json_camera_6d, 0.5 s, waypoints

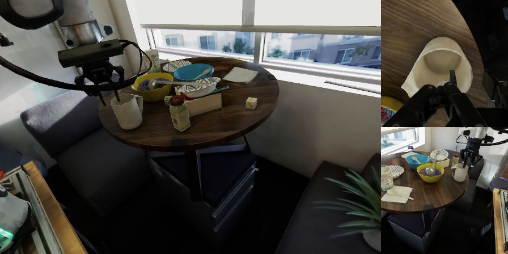R -251 -86 600, 12 78 61, -90 34 -27, 40. Camera 378, -13 -78 -61
{"arm": {"position": [-0.251, -0.086, 0.600], "rotation": [0.417, 0.521, -0.745, -0.902, 0.342, -0.265], "gripper": 0.040}}

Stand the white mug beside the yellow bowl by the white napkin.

{"arm": {"position": [-0.252, -0.063, 0.616], "rotation": [0.414, 0.522, -0.746, -0.902, 0.345, -0.259], "gripper": 0.040}}
